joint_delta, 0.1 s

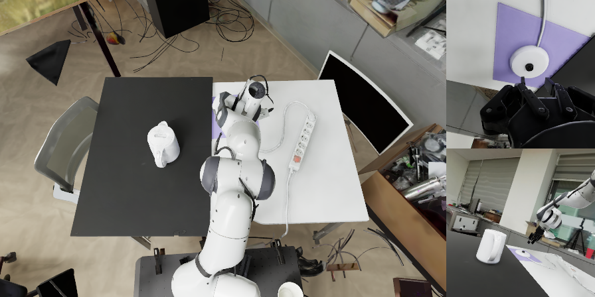R joints -18 53 8 -78 15 151 -45, 813 -147 127, 41 14 -90, -32 95 0, 48. Camera -34 -22 1359, 45 -3 -89, -6 -100 0

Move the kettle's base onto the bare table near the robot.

R501518500518507501494501
